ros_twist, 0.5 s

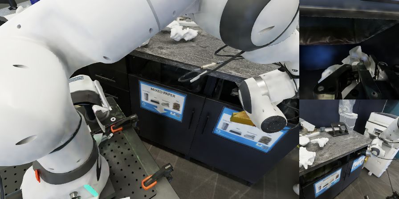R 748 65 -117, 63 68 -38, -72 69 5, 18. Camera 55 -263 436, 35 62 -70, 87 -49 0

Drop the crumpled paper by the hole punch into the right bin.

twist: {linear: {x: -0.001, y: -0.001, z: 0.000}, angular: {x: 0.00, y: 0.01, z: 0.00}}
gripper: {position: 0.000}
